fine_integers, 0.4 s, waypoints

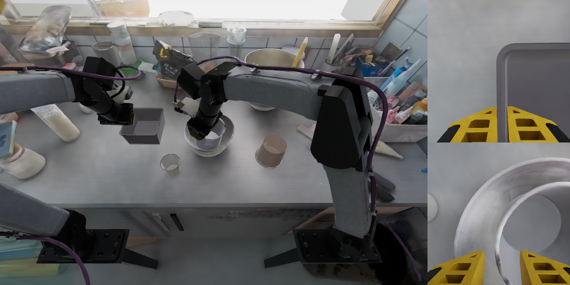R 322 40 117, 22 24 -95, 85 -53 6, 25. L 365 294 121, 44 -4 -90, -3 -100 3, 3. Camera -75 1 568, 61 -1 -79, 0 -100 1
32196,4032,11673,-26203,-14682,-4698,2470,36525,29423,12075,30302,-353,6980,291

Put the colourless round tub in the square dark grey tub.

32153,4153,10720,-24496,-16145,-5565,2600,36520,29424,12068,30303,-354,6977,0
